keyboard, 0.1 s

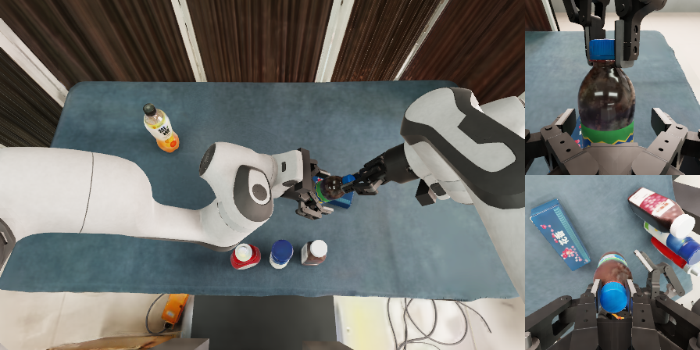R 208 636 249, -57 82 0, -52 -37 -77, 27. L 163 696 246, 82 57 -1, -1 0 -100, 85. Camera 863, 0 92 39, 100 0 0

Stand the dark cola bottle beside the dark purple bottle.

R> x27
